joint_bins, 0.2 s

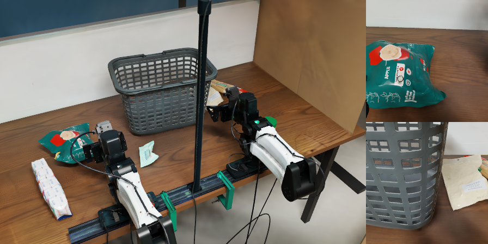R joints -2 2 3 -12 -5 3, 237 -240 175, 98 5 -19, 5 -100 -3, 110. L joints 3 1 5 -17 0 0, 234 263 172, 97 5 -23, 5 -100 -1, 110. Camera -694 388 949, 71 -35 -61, -44 -90 0

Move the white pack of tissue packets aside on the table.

128 128 128 128 128 128 255 142 137 132 128 138 132 255
